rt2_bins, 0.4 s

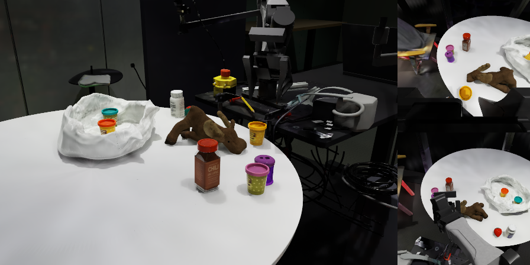R 212 193 128, 68 34 -65, 43 -90 -2, 74. Camera 918 874 414, -54 -76 -37, -82 58 0

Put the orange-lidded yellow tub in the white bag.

0 127 128 127 128 129 127 0
